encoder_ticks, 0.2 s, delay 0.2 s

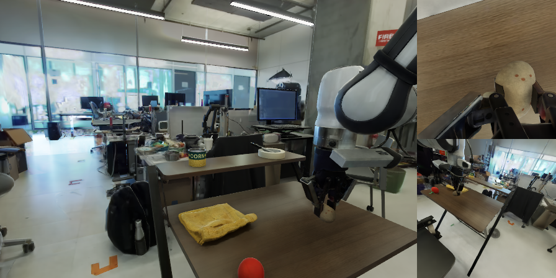R joints -4 38 7 -115 -11 153 24, 595 43 88, 0 0 -100, 21 98 0, 32. Camera 262 514 355, 90 -40 -17, -40 -92 2
2007,2484,2124,742,1919,3787,2321,32

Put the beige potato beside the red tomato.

2122,2498,2141,733,1891,3805,2367,0
